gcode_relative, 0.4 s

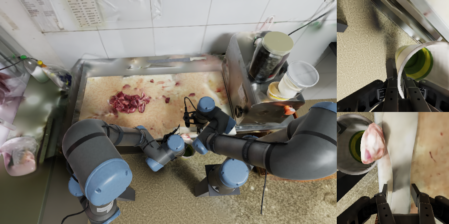R 289 -236 15, 0 0 -100, 100 0 0, 45. L 161 -114 -42, 9 -10 -99, 64 -75 13, 8. Camera -125 -44 1058, 46 -2 -89, -5 -100 -1

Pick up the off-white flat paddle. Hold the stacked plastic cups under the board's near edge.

T1 G91 G1 X-14.3 Y-0.3 Z0.0 A0.0 B0.0 C0.0 S5.2
T2 G91 G1 X0.0 Y0.0 Z0.0 A0.0 B0.0 C0.0 S0.0
